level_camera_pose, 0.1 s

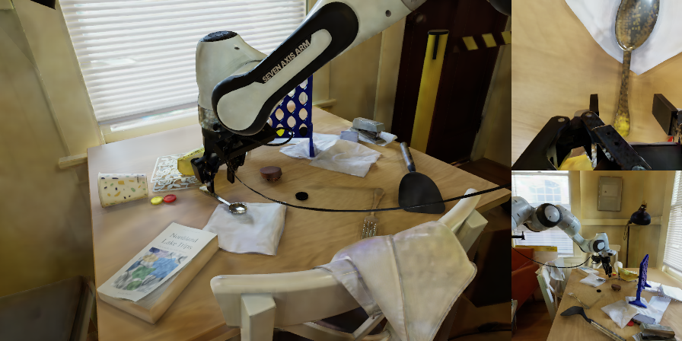R -114 402 685, -12 98 16, -76 2 -65, 57. Camera 451, -3 48 88, 100 7 0
R472601421488598516424502435057

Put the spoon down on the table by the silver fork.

R470603422487598516424501435057
